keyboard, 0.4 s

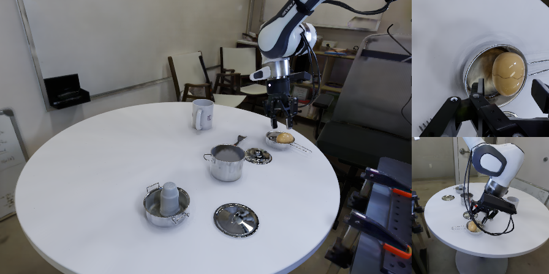R 279 351 774, 20 93 -31, 51 -37 -78, 59. Camera 414, 2 46 89, 100 -5 0

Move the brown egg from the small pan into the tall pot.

> d6 f14 s6 x1
